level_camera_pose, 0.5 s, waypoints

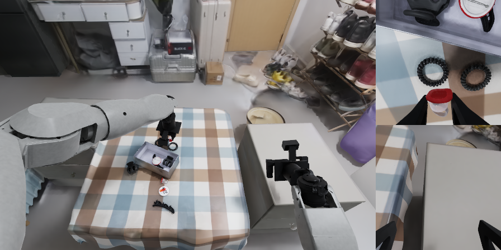R 355 596 376, 9 58 81, 99 -15 0, 89. L -76 703 566, -1 100 2, -98 -1 18, 26. Base. Camera 783, 1 73 68, 100 -2 0
R589649344509558581599485500089 L481676391499600502402499518026 B500500500

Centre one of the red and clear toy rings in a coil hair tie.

L482681390500600500402500519000
